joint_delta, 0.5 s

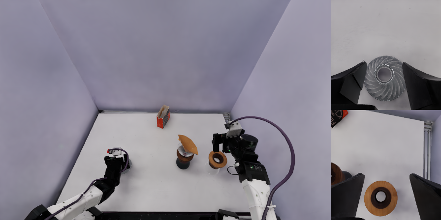R joints -10 59 60 -27 -14 -12, 329 -322 266, 90 10 -42, 15 -98 9, 84. L joints -27 66 15 24 -35 -15, 302 249 74, 91 17 -37, 18 -98 -2, 66. Camera -46 -31 876, 69 1 -72, 2 -100 0

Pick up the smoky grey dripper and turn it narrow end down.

L498501510498505503499
